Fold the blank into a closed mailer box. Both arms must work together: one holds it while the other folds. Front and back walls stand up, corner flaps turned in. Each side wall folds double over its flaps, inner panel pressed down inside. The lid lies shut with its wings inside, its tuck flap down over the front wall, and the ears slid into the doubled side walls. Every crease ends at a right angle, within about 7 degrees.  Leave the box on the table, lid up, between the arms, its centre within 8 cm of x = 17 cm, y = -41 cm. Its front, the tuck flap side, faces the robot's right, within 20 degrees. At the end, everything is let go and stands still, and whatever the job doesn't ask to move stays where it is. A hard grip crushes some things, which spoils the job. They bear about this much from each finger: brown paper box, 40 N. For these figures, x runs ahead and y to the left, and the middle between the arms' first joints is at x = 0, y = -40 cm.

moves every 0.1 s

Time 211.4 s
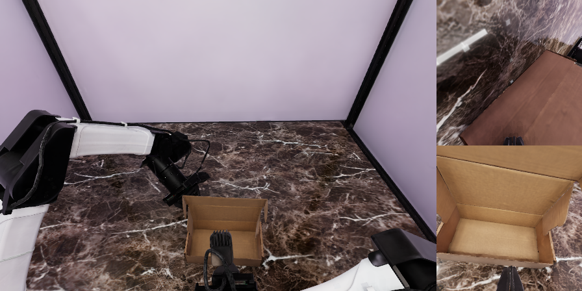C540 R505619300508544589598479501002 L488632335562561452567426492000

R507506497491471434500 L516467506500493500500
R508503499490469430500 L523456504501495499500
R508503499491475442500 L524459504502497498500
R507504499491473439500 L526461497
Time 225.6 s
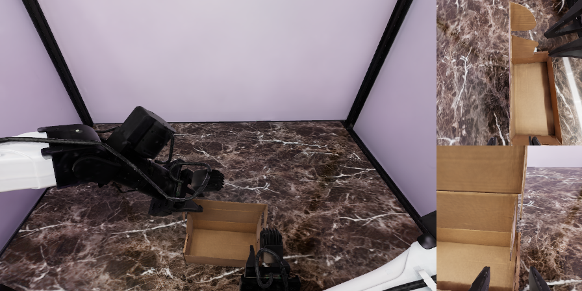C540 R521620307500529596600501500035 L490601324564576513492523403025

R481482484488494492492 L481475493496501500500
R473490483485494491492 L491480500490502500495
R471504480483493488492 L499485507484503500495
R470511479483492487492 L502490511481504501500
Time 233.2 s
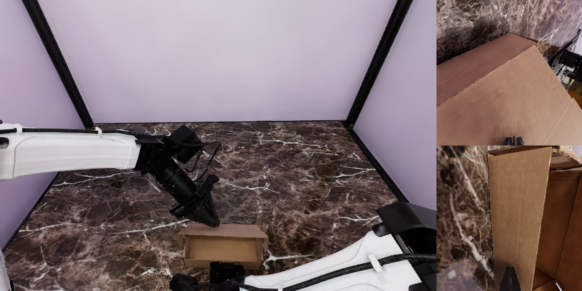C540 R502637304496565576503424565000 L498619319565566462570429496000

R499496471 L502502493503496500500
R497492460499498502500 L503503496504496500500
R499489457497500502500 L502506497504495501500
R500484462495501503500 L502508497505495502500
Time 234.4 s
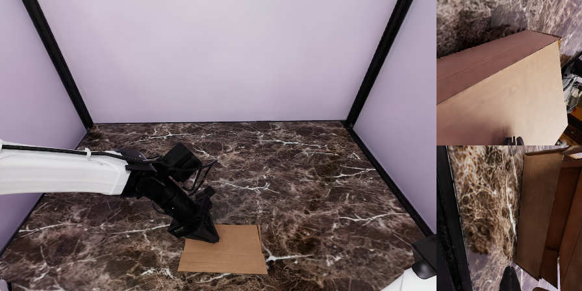C540 R504632287495569572500428569000 L498626313564572473574433496000

R497479490492501505500 L502508501504496501500
R497483491493501504500 L502505503504497500500
R497486492494501504500 L503505504504497500500
R497486492494501504500 L502505504504497500500
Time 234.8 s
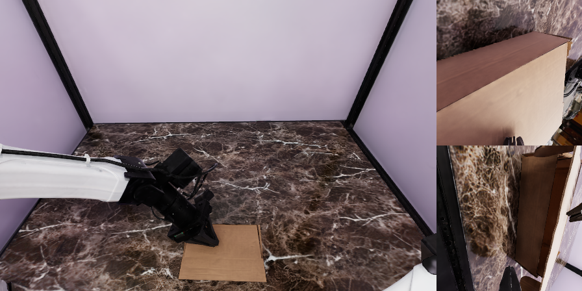C540 R504630286495570571501429571000 L498628313563574476575434496000

R497486493495501504500 L503505503504497501500
R497487494496501504500 L502504503503498500500
R498490495497500504500 L502503504503498500500
R500496497 L502504504
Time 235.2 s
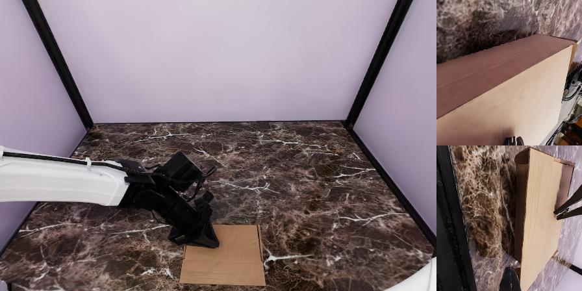C540 R503626285493573568504432573000 L498630313563574479576435496000

R501501498 L502503503
R501504499 L502502503
R501505499 L502501502
R502505500 L501501502
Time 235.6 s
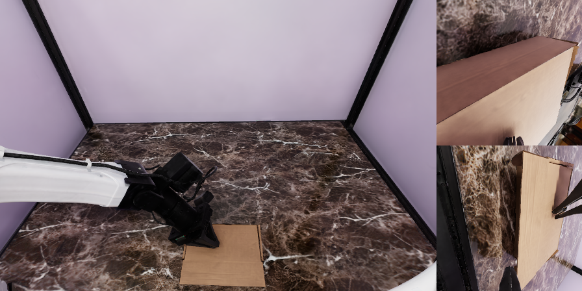C540 R503626284492573567504433574000 L498630313563575480576435496000

R502505501 L501501502
R502504501 L501501502
R501503501 L501501502
R499502501
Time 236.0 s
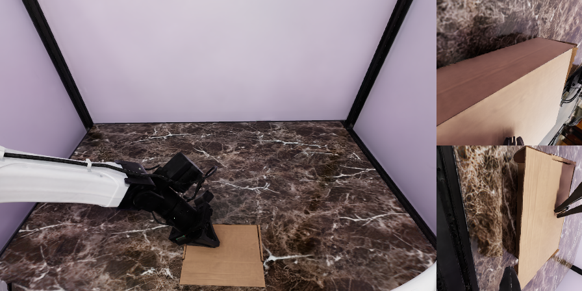C540 R504626284493573568504433574000 L498630313564575480575434495000

R499502501
hold
hold
hold
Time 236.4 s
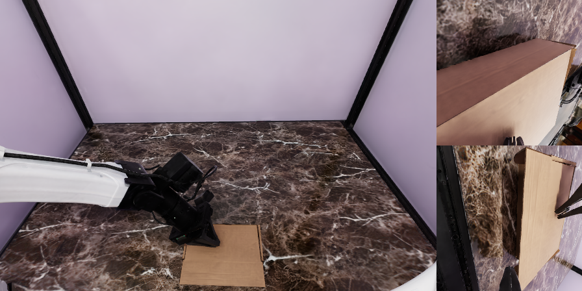C540 R503626284492573567504433574000 L498630313564574481575434495000

R492497509502499499500 L500502500
R483493518503498499500 L500503500
R479495528503498499500 L500504500
R477497534502498500500 L500505500
R481501532503498499500 L500506499
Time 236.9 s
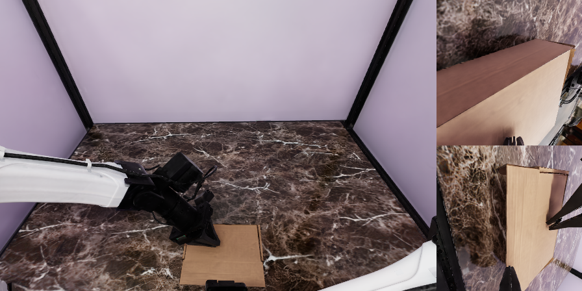C540 R500626290492574567504433574000 L499630314564574481575434495000

R484506525503497499500 L499506499
R486509516503497499500 L499505499
R488508511502497499500 L499505500
R492509508502498499500 L499505500
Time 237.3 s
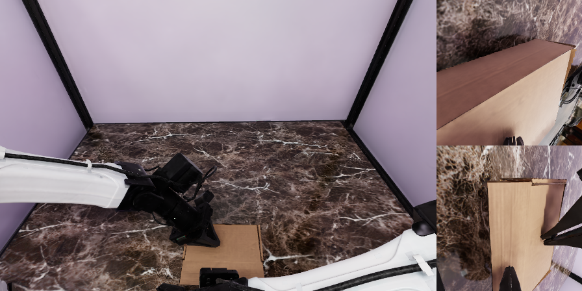C540 R497628295491573567503433574000 L499630313564574481575434495000

R494510506502498499500 L499505499
R496510506 L499504499
R498512506502499498500 L500504499
R499513506502499498500 L500504500
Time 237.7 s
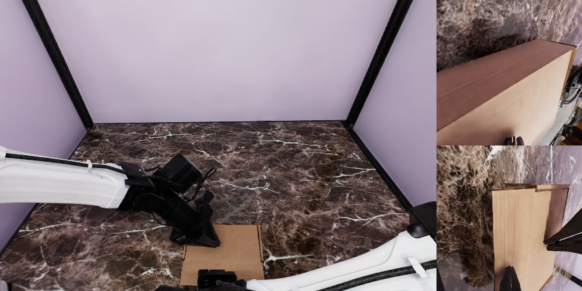C540 R496629294490573567503433574000 L499631313564574481575434495000

R499511506502499498500 L500503500
R500511507502500498500 L500501500
R499512507
R499511507502500498500
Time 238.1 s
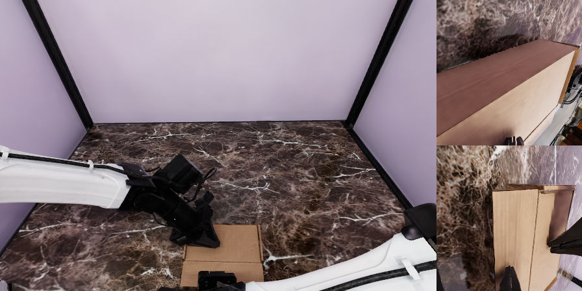C540 R496632295490573567503433574000 L499631313564574481575434495000

R500509507502500498500
R500506506502500498500
R500504506502500498500
R500504506502500498500
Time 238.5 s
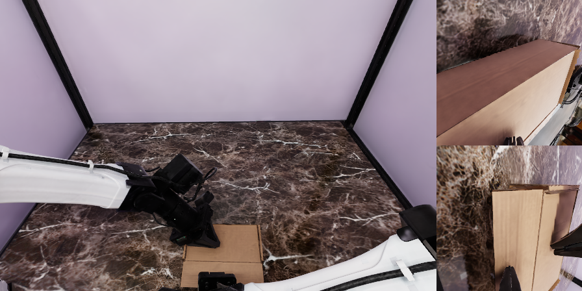C540 R496633295490573567503433574000 L499631313564574481575434495000

R500504506502500498500
R500504506502500498500
R500502505
R499500502
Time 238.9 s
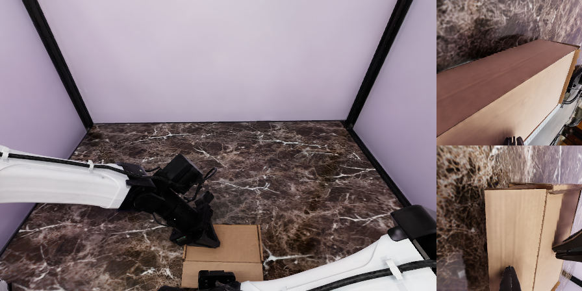C540 R496634296491573568502432573000 L499631313564574481575434495000

R499498500
R499498500
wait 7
R499497499 L499499500
R499495499 L499497500
R499498501 L499496500
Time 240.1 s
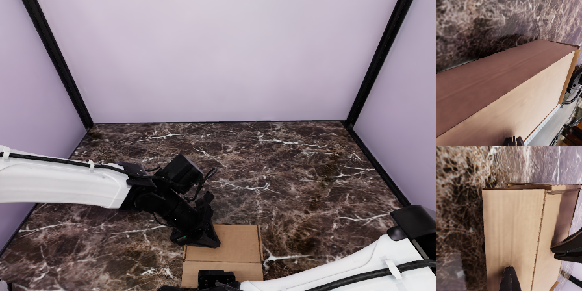C540 R496634297491572569502431573000 L499631313564574480575434495000

R499501503 L499497500
R499501503 L499497500
R499504504 L499497500
R500506506 L500497500
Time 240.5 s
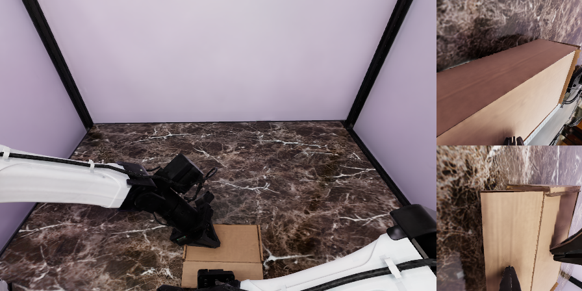C540 R496634297491572569502431573000 L499631313564575480575434495000

R501506505 L500497500
R502508506 L500497500
R504510505 L500497500
R504509504 L500497500
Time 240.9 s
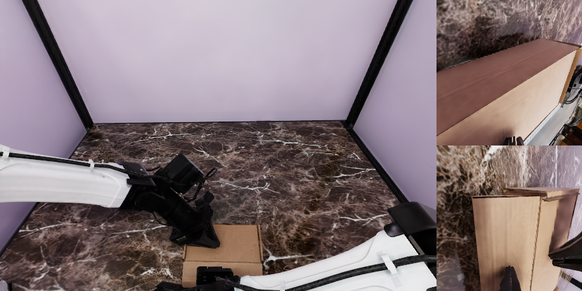C540 R495634298490572569503431573000 L498631313563575480576435496000

R504508503 L500497500
R504506502 L500497500
R504506501 L500497500
R504507501 L500497500
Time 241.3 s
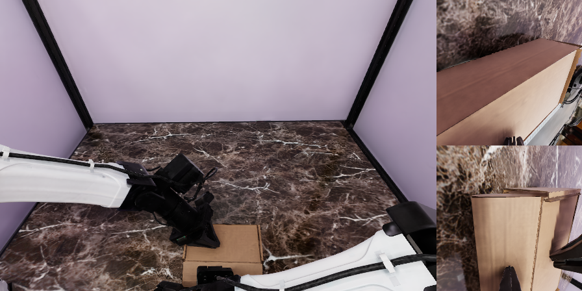C540 R495635299490572569503431572000 L498631313563575480576435496000

R504506501 L500497500
R503504501 L500497500
R502502501 L500498500
L500498500
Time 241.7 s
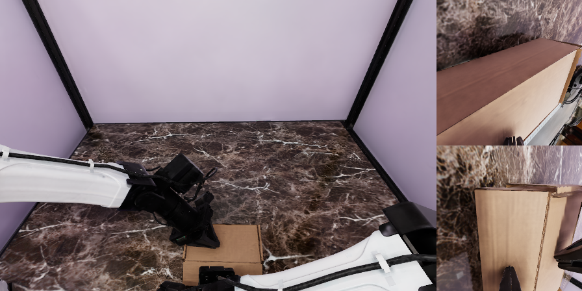C540 R496636299491572569502431572000 L498631313563575480576435496000

L500498500
L501498501
L501498501
L502498501
L502498501
L502501501
R500500500 L502504501
R500501501 L502504501
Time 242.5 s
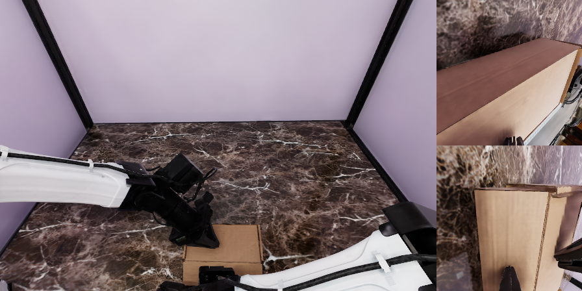C540 R496636299491572569502431572000 L498631313563575480576435496000

R500502503 L501504501
R500503504 L501504500
R499503504 L501504500
R499503504 L501504500
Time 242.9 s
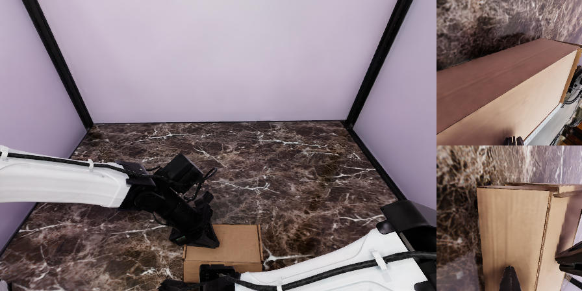C540 R496637300491572569502431572000 L498631313563575480576435496000

R499503504 L501504500
R499504504 L501504500
R499503504 L500504500
R499502504 L500504499
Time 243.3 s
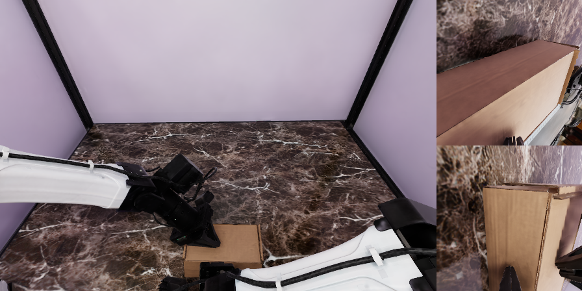C540 R497637302491572569502431572000 L499631314564574481575434495000

R499502504 L499504499
R499502503 L499504499
L499504498
L499504498
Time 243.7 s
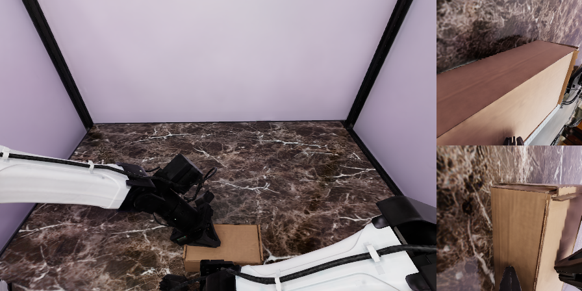C540 R497638303491572569502431572000 L499631314564574481575434495000

L499504498
L499503499
L499503499
L499503499
L499503499
L499503499
L499503499
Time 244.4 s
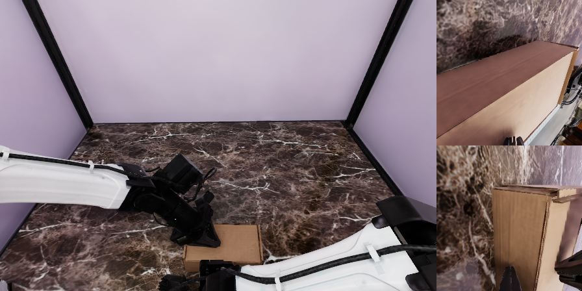C540 R496638303491572569502431572000 L499631314564574481575434495000

L499503499
L499503499
L499503499
R500499501 L499504499
R500499502 L498506499
R500499503 L498506499
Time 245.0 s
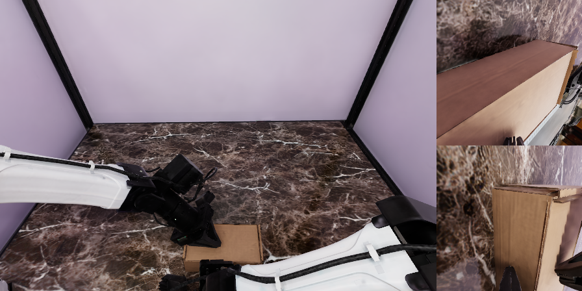C540 R496638303491572569502431573000 L499631314565574481574433495000

R500499504 L498506499
R500499504 L497506499
R500499504 L497505499
R500499503 L497505500
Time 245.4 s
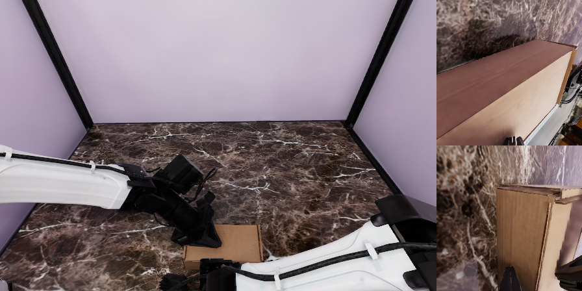C540 R496639303491573568501432573000 L499631314565573480574433495000

R500498503 L496505500
R500498503 L497505499
R500497503 L497505500
R500497503 L497505500
R500497503 L497505499
R500497502 L497505500
R500497502 L497505500
R500498502 L497505500
R500498502 L497505500
R500498502 L497505500
R500498502 L497505500
R500498502 L497505500
R500498499 L497500500
R501498497 L496495499
R502497491 L494488501
R502496486 L492482503
R509496484501506500500 L489480517497502502500
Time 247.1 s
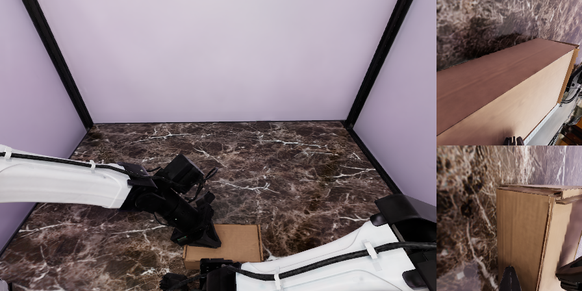C540 R497639304492573568502432573000 L499631313564574479575434496000

R516495483500511499500 L487479531494503501500
R520495482500515498500 L487478544493505499500
R524496484500514502500 L485480547492508496500
R530501486500512505500 L481482540492512495500
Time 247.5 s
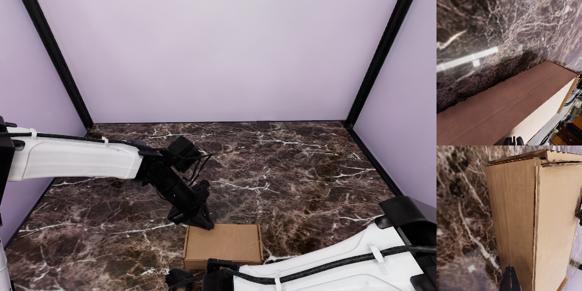C540 R502637302500573569513432572000 L494631326560575471578438501000

R533504488500509506500 L480484529492513495500
R531498490500508510500 L481492519494512495500
R519490491500507516500 L486494509496510494500
R513490491500506517500 L492493505498509492500
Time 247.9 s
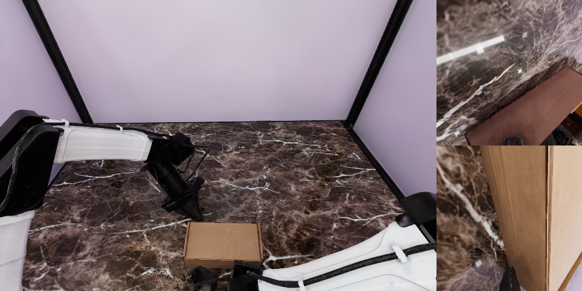C540 R514639302503573569522433570000 L487636332554573459581441501000

R507493492500505514500 L499490505501506491500
R501496493500503510500 L503488507503504490500
R498497493500502508500 L505488507504502491500
R499497493500501506500 L504490506503501491500
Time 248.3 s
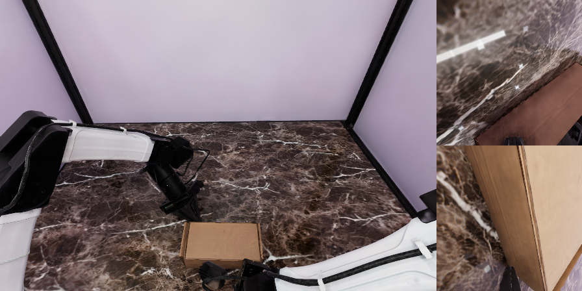C540 R516639302500573569530434569000 L486638331554572456580440499000

R500496494500501505500 L504493506503501492500
R500495494500501505500 L503494505503501492500
R499495495500501504500 L503494504503500493500
R498495495500500503500 L503493503503500493500
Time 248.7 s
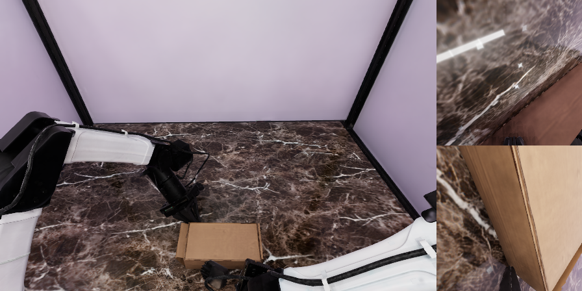C540 R517639302499573569532435569000 L486640330554571456579439499000

R498495494 L504490505503500493500
R497495493 L505486507504500493500
R498495493 L506485508504500493500
R498495493 L506485508504500493500
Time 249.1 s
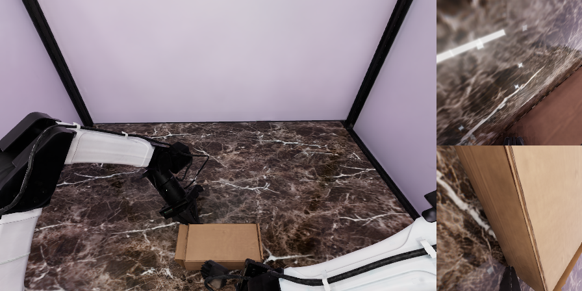C540 R517639302499573569533435569000 L485641330554571456579439499000

R499495495 L506485507503500493500
R499497495 L505485507503500493500
R500499496 L505485506503500494500
R501500498 L504486506503500494500
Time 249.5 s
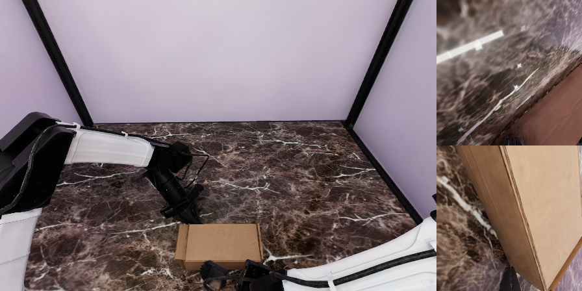C540 R516638301497573569534436569000 L486641331556570456578437498000

L503487505503500495500
L503488504502500496500
L502489503502500498500
L502492501
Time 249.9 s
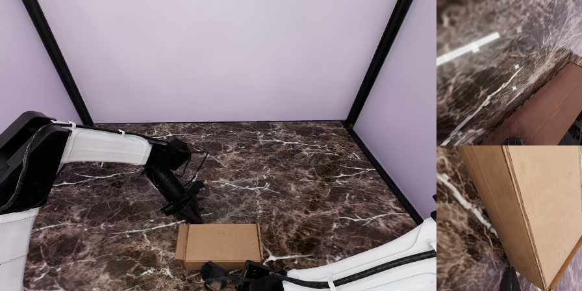C540 R516638301497573569534436569000 L487638332558569457575434497000

L501496501
hold
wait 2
L486498504501497500500
L472495508501495500500
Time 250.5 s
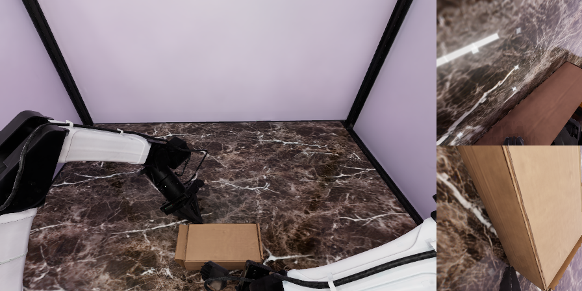C540 R516638301497573569534436569000 L486637332559569459575434497000

L471496507501495500500
L463496502503494500500
L461499494504495500500
L462502489504496500500
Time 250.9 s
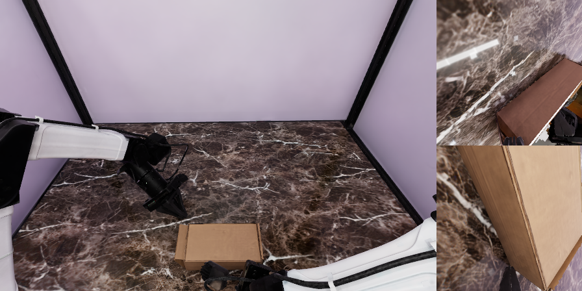C540 R516638301497573569534436569000 L475634334563569465574433501000

L468499487506495499500
L476500484508495499500
L481503478507496499500
L487505486505496500500
